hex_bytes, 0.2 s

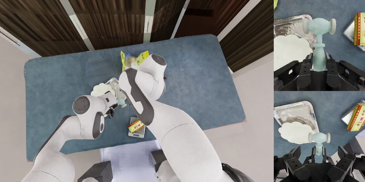R -61 809 156, -46 84 -29, 53 -1 -85, 85. L -153 872 100, 16 98 8, 52 -1 -85, 27. Camera 1009, 0 97 23, 100 0 0

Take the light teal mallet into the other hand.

8007FE8058008008000008007FA7FA800800800FEF
